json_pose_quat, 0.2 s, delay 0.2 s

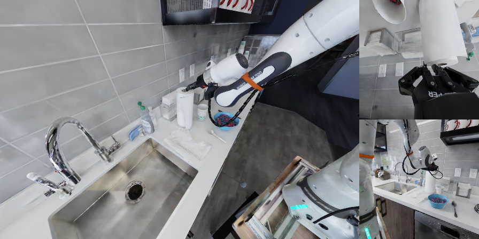R 703 119 283, 78 18 -60, -18 98 6, 24. Camera 158 511 596, 66 -38 -65, -52 -85 -3
{"arm": {"position": [0.703, 0.119, 0.283], "rotation": [0.444, -0.066, 0.891, 0.068], "gripper": 0.024}}

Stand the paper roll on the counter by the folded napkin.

{"arm": {"position": [0.704, 0.118, 0.288], "rotation": [0.444, -0.067, 0.891, 0.069], "gripper": 0.036}}
